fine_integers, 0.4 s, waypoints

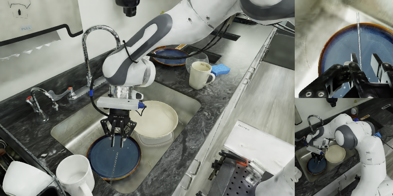R 534 157 -46, -32 50 -81, 85 53 -1, 29. Camera 205 449 542, 44 -63 -64, -80 -60 5
53354,15743,-4610,-12462,-22284,-3934,2881

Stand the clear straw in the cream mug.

54315,15468,-7610,-11989,-22881,-3765,2950
